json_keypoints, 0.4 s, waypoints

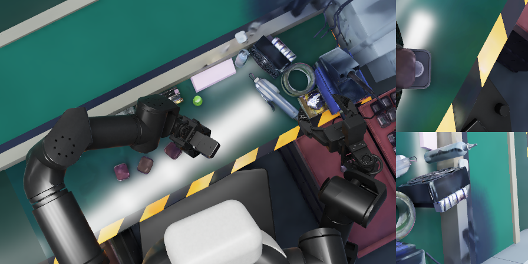R 377 -337 208, 78 22 -58, 27 -96 0, 92. L 290 -15 46, -27 -33 -91, -78 63 0, 43. Camera 263 4 1422, 5 -1 -100, -11 -99 0
{"right": {"points": [283.6, -363.1, 278.2, 362.4, -283.1, 207.9, 392.5, -391.4, 208.2]}, "left": {"points": [321.8, 24.9, 154.8, 265.3, 5.1, 46.2, 313.8, -34.3, 46.1]}}

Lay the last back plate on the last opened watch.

{"left": {"points": [313.1, 14.8, 145.9, 262.7, -9.5, 37.3, 298.2, -38.9, 37.2]}}
